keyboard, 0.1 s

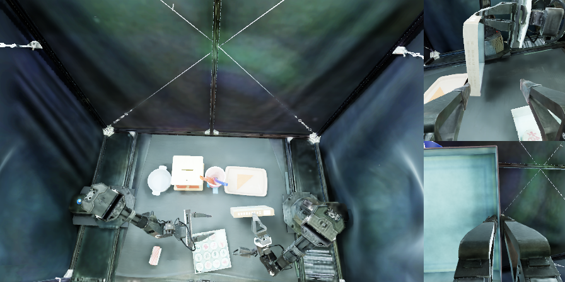R 189 1013 154, -37 -24 90, -1 -97 -26, 2. L 12 1079 123, 100 0 10, 10 19 -98, 61. Camera 1229, 1 90 44, 100 -2 0

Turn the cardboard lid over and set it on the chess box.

R> a1 f1 s11 k1 q1 x2 L> d8 f3
